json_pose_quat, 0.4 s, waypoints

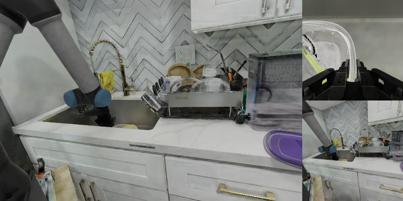R 376 330 -99, 7 -10 -99, -62 77 -12, 13. Camera 221 -457 321, 47 81 -33, 84 -54 -12
{"arm": {"position": [0.376, 0.330, -0.099], "rotation": [0.017, -0.331, 0.942, -0.057], "gripper": 0.013}}

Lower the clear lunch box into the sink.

{"arm": {"position": [0.375, 0.332, -0.176], "rotation": [0.019, -0.331, 0.942, -0.058], "gripper": 0.000}}
